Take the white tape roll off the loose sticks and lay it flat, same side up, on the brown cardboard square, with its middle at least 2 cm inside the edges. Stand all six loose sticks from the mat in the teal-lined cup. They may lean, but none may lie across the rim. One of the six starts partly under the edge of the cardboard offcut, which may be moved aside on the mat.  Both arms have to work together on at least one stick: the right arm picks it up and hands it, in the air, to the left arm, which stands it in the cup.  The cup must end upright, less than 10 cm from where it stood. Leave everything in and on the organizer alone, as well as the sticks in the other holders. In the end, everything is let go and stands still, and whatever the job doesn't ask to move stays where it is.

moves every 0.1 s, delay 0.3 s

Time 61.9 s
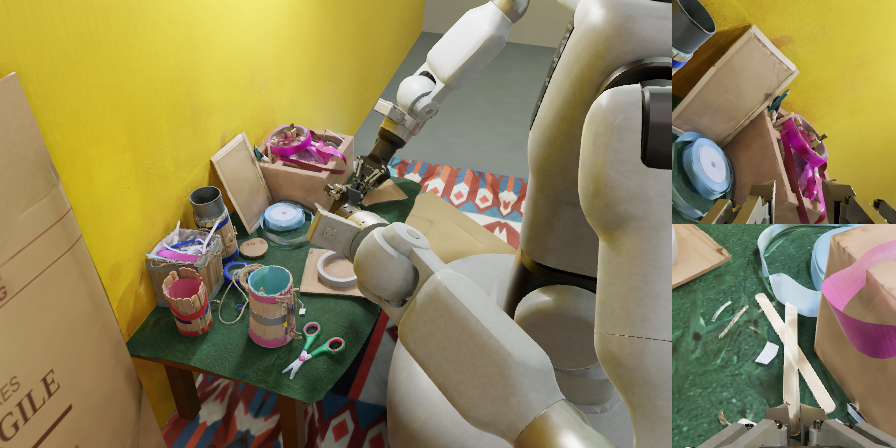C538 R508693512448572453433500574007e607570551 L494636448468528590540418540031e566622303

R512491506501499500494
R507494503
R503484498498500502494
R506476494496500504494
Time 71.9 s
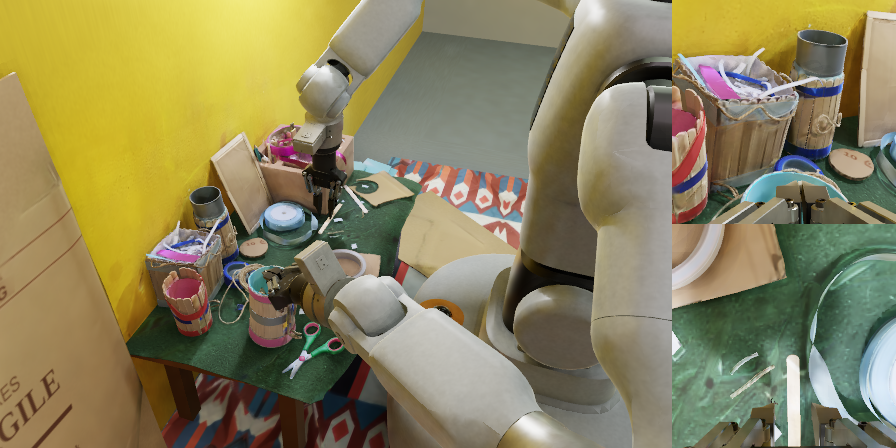C538 R496687497502600504408500540023e553550528 L471660424446543572573482566011e557607294

hold
hold
hold
hold
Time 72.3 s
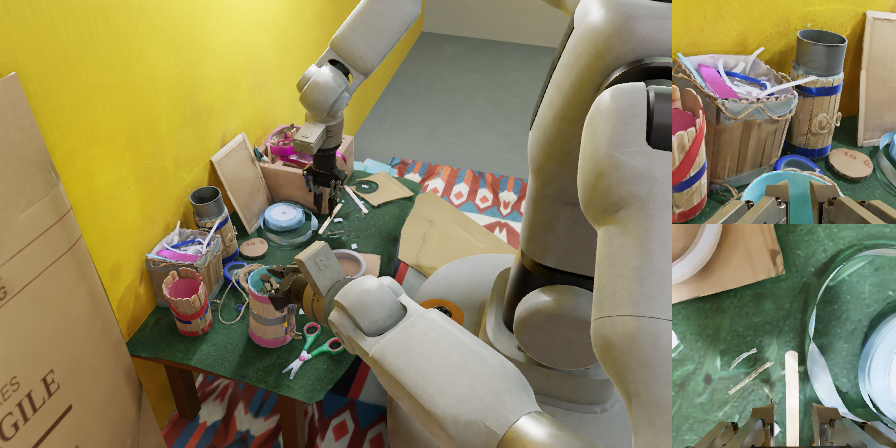C538 R496687497502600504408500540023e553550528 L471660424446543572573482566014e557606294

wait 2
R500506500 L507488494498500500500
R500511499500499500500 L514477488497501500500
R500514499e488499488 L519470487497503500500
R499509501e487492486 L513482492
R498504505501499500495 L511486486494503499500
R497503505501499500495 L513487476489505497500
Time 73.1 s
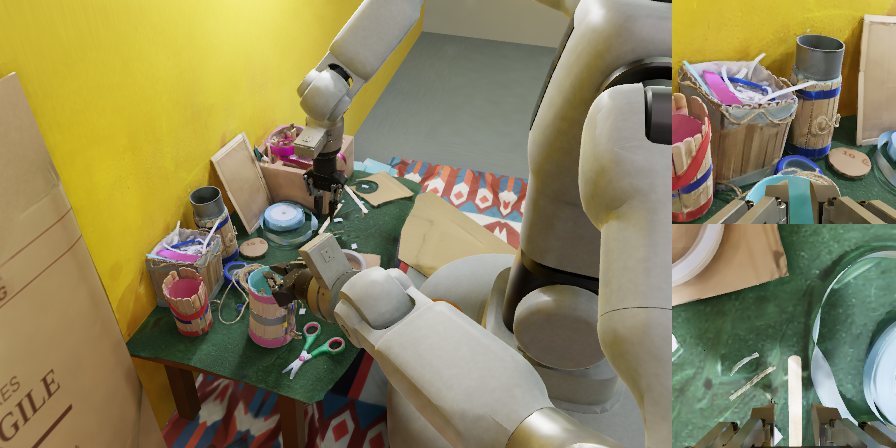C538 R497690496502600503408500540023e552551527 L474654420446546571573483566015e557598290

R498504502e491494489 L511483476488506499500
R499504500e489491486 L513485476488507498500
R498501504 L515485474488507497500
R498501504 L511487476488506499500
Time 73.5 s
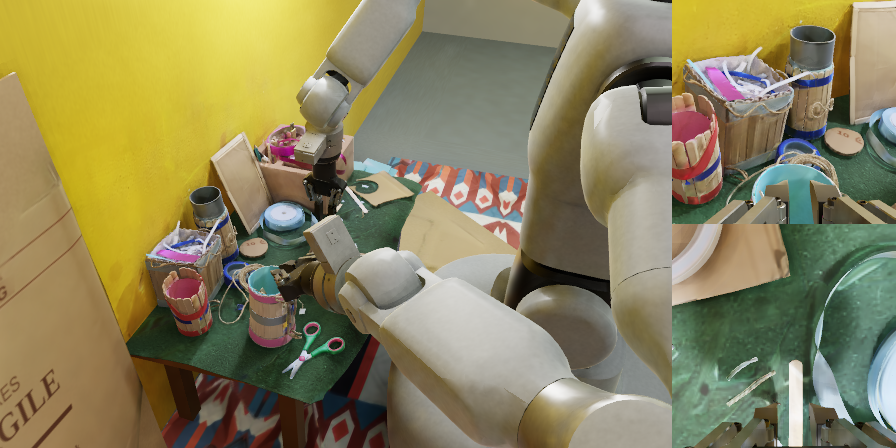C538 R497692495502600503408501539019e549550523 L478648413451554568576488564015e553576285

R498501500 L513490474488506498500e497418525
R498501498e492492487 L514488474488506497500e507429525
R498501496e490491485 L510488474489505498500
R500501498 L507494485494503499500
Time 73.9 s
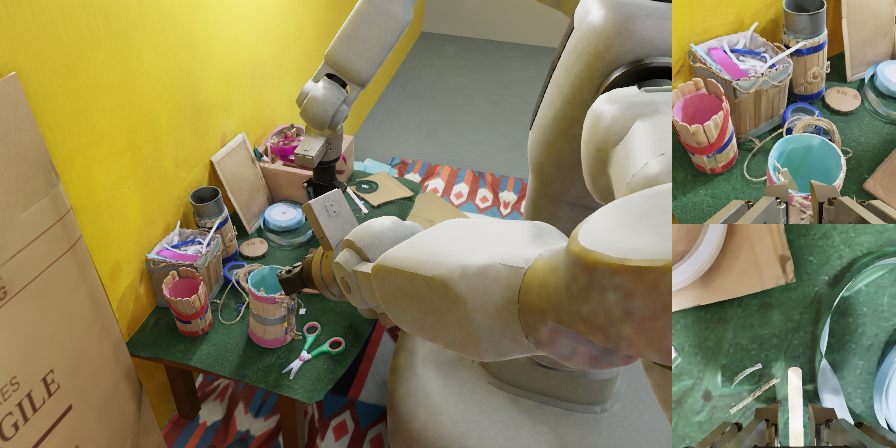C538 R497693495503600504408501538019e546548520 L483641402460567562582496557015e548538290

R500500500 L500500500500500500500
R500500500 L500500500500500500500
L500499498
L500500497
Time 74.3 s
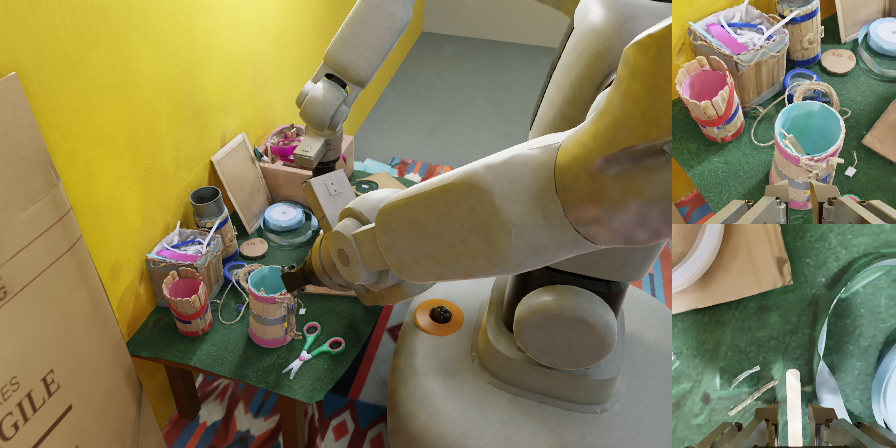C538 R496693494502600504408500539018e546547519 L485638396463573557584500554015e550521296

L501502498
L501502498
L501502499
L501502499
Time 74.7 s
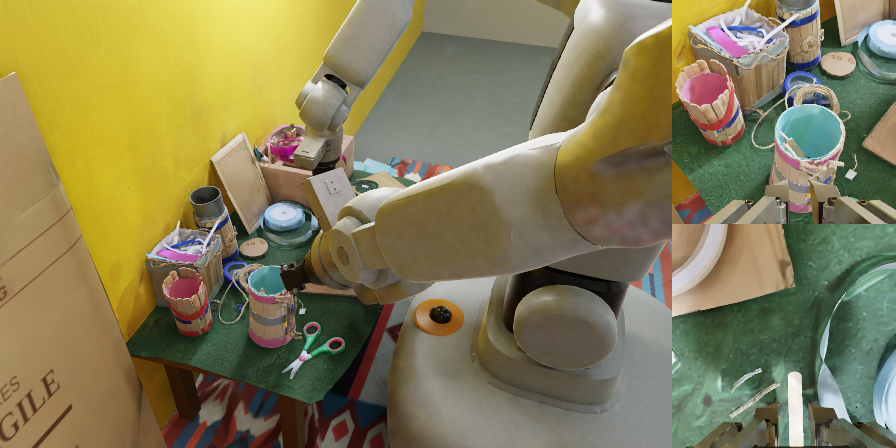C538 R496693494502600504408501538018e545547519 L485637396463573557584500554015e550521296

L501501499
R499499497
R497499493
R497499491
R497500492e491494487
R499502496500501500494e491493486
R498502501501500500494
R498502502501500500494
R498502502
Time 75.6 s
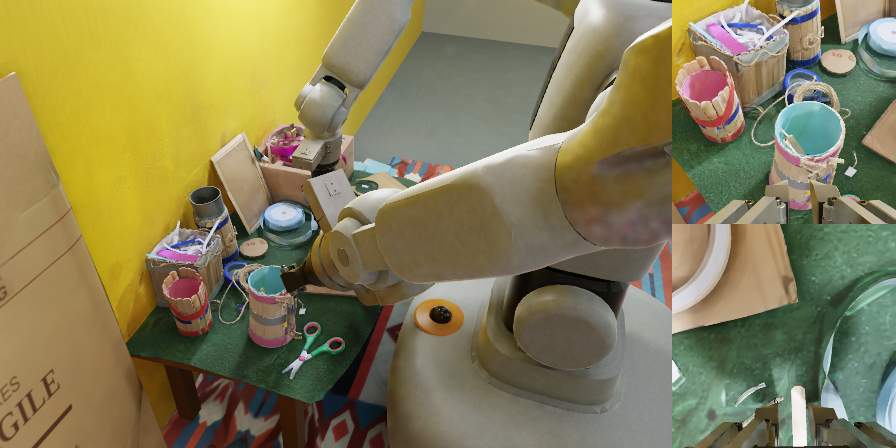C538 R496693492502600503408501539018e544546517 L485637395463573557584500554015e550521296

R500501501500500500487
R500501501500500500488e497497495
R500501501500500500494e497497495
R500501501501500500494
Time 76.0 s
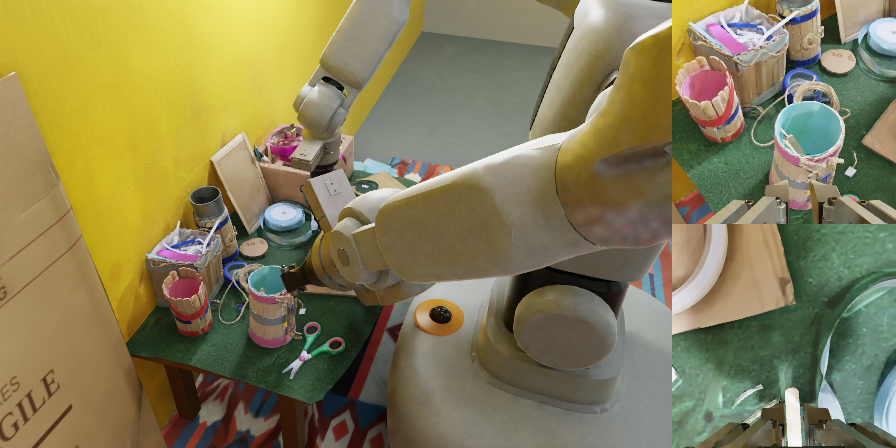C538 R495693492502600504408501539009e543545515 L485637395463573557584500554015e550521296

R500501501500500500494
R501487496
R502474492
R499478492
